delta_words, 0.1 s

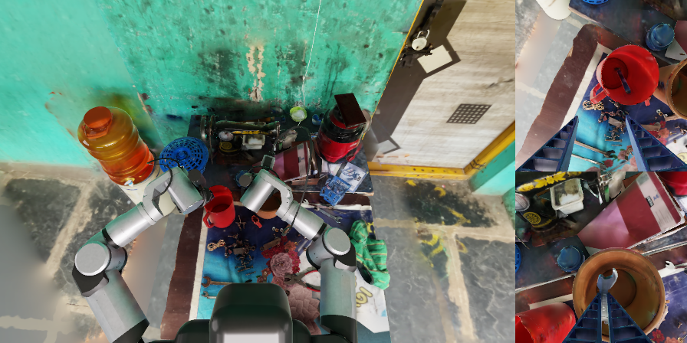R 12 1065 564, 6 80 60, 96 11 -25, 9. L -223 1016 447, -3 95 31, 91 -10 41, 59. Camera 1310, -1 87 50, 100 1 0

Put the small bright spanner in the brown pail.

R right 3 down 24 away 4 tipaway 0 close 9 L right 0 tipaway 0 open 1
